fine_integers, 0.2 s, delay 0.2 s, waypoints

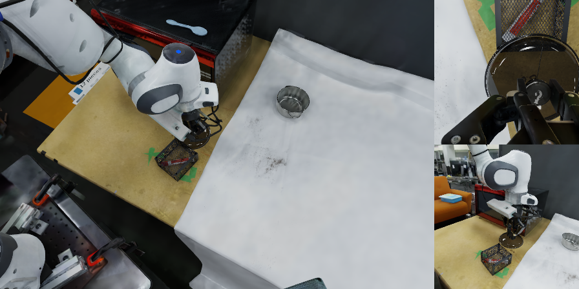R 585 -49 129, 0 0 -100, 0 100 0, 31. Camera 286 -415 943, 34 29 -89, 65 -76 0
58536,-4866,12873,60,31377,24,3124

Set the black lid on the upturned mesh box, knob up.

50132,-4735,10948,-411,31439,-118,93
